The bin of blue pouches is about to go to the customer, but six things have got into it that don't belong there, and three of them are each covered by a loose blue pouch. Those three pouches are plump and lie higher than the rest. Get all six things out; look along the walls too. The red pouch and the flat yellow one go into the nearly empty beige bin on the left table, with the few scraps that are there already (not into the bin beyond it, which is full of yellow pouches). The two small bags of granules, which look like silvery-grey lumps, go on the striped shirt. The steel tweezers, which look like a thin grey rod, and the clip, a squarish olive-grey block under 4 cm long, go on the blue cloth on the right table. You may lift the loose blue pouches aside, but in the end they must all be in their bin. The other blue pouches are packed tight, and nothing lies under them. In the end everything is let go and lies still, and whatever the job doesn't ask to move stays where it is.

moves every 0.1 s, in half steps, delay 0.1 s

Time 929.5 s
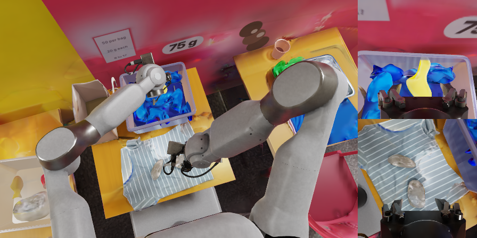C572 R502765295486599508514494599069e566619306 L473764380500591542597489524081e418674281

L499558512
L497546512
L496540507
L499530504
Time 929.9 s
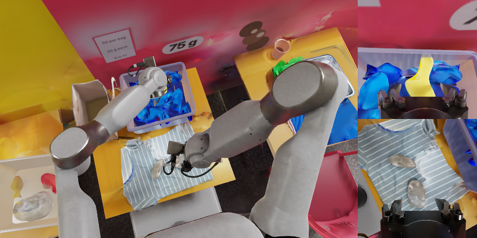C572 R502765295486599508514494599069e566619306 L473775382499591541597491523081e424679281

L499524504
L499512502499502502460
L500506500499502502460
L502502501500502500460
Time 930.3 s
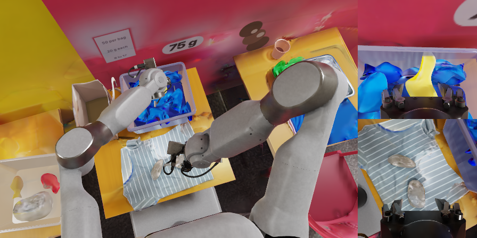C572 R502765295486599508514494599069e566619306 L472778383499591541597491523062e426680282

L501502498500500500460
L497506497500500500460
L495508495499500502469
L498508493499500502487
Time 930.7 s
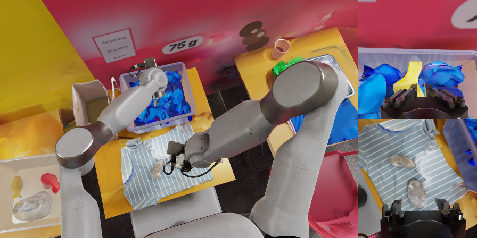C572 R502765295486599508514494599069e566619306 L473778384499591541597491523007e426680282

hold
hold
hold
hold
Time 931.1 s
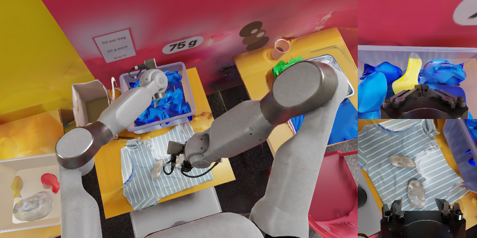C572 R502765295486599508514494599069e566619306 L473778383499591541597491523000e426680281

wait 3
L500490500
L500482500
L492486498499500502540
L484492498499498502540
L476498496499496504540
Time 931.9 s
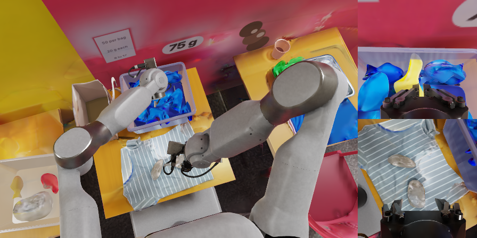C572 R502765295486599508514494599069e566619306 L472777382497591541597493523017e425679281

L470500494500496506540
L474500495500498506540
L479500494500498506536
L488498499501498504520
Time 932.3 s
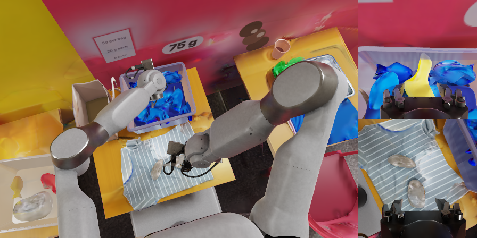C572 R502765295486599508514494599069e566619306 L466777381493591541597497525073e423679281

L496498499500500500508
hold
hold
hold
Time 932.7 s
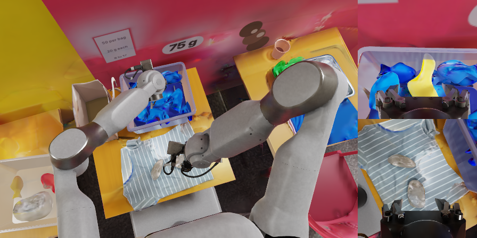C572 R502765295486599508514494599069e566619306 L465777381491591541597498525087e422679281

hold
L505502505500500500485
L506508508499498502485
L504512507499498502489
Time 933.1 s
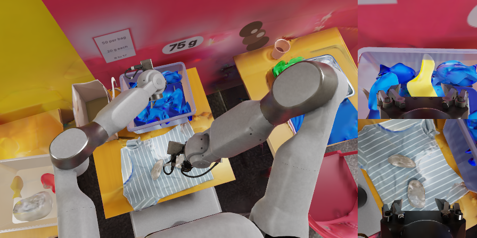C572 R502765295486599508514494599069e566619306 L466777382491591541597498525079e423679281

L499514502
L495516503
L495518503
L496518499
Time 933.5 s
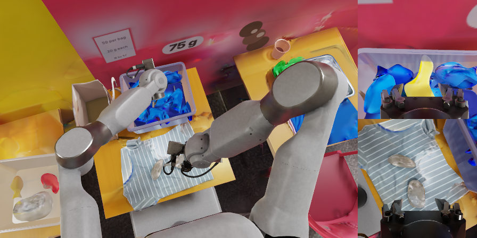C572 R502765295486599508514494599069e566619306 L466778383491591541597498526073e426680282

L497516497
L497514495
L497512495
L497512495
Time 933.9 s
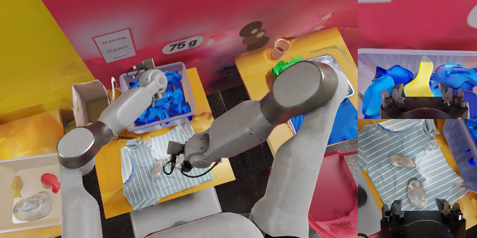C572 R502765295486599508514494599069e565619306 L466779384491591541597498526073e426680282

L497512495
L498512493
L496510493
L498510493
L498510493
L498510493
L498510493
L498510493
L498508493
L498508493
L498508493
L498508493
L498508493
L498508493
L498502493
L496494491
L497494489
L497498489
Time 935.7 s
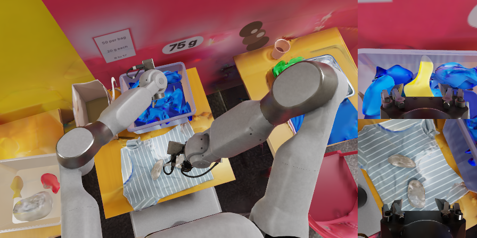C572 R502765295486599508514494599069e565619306 L466779383491591541597498526073e426680282

L500504494
L499510498
L499514498
L499516498
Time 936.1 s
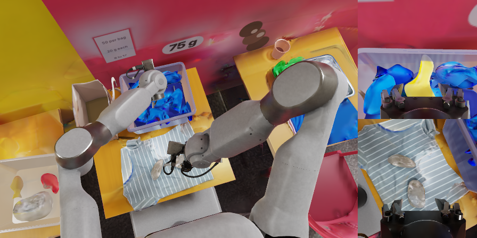C572 R502765295486599508514494599069e565619306 L466779383491591541597498526073e425680281

L499514498
L497512495
L497510495
L498510493
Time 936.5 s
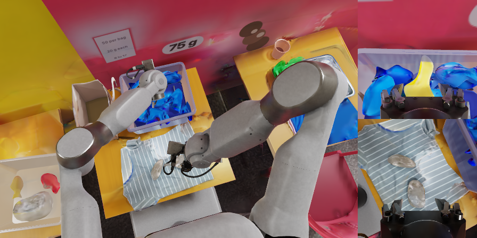C572 R502765295486599508514494599069e565619306 L466779383491590542597498526073e426680281

L498510493
L498510493
L498510493
L498510493
L498510493
L498510493
L498510493
L498510493
L498510493
L498496491
L498482491
L497482489496518501512
L497488489494538500512
L489492489493544502509
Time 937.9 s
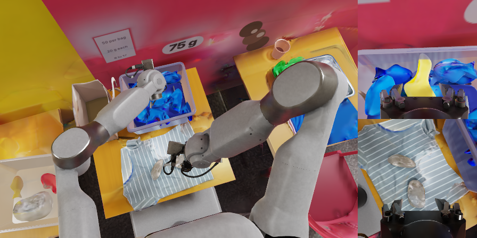C572 R502766295486599508514494599069e565619306 L466778381495592540599499517079e423678281

L485492488495544503500
L489492487498542501500
L487492486499542502500
L493492488500538500500e481452501
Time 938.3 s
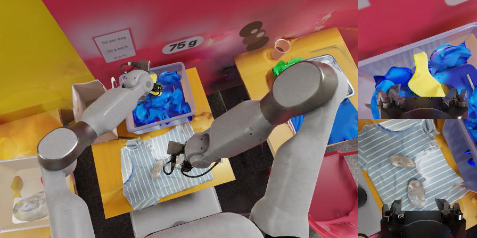C572 R502766295486599508514494599069e565619306 L464778378506593536599500485084e416673280

L497492489500534500500e493448504
L503494497501520502500
L512494503
L519494505
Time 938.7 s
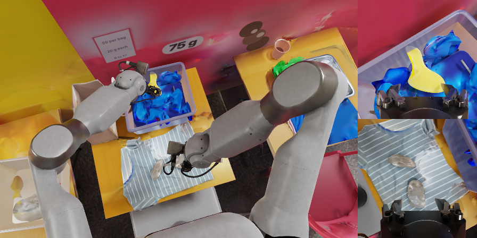C572 R502766295486599508514494599069e565619306 L464778376512593534594500467084e414666280

L519494505e522478512
L511494505e518478511
L501494504
L500494506
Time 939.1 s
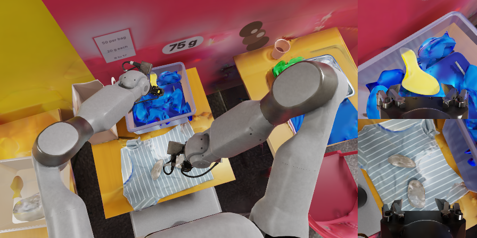C572 R502766295486599508514494599069e565619306 L467778376513593534594500467084e417664281

L503494505
L501492504
L501492504
L503494505
L501496502
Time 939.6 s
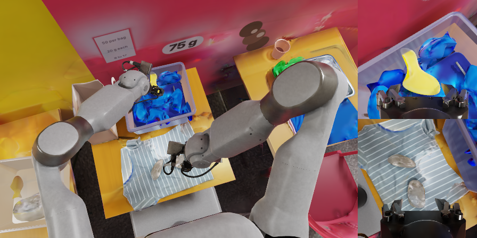C572 R502766295486599508514494599069e565619306 L467778376512593534594500467084e417664282

hold
hold
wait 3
L502500499500508500500
L502502494500516500500
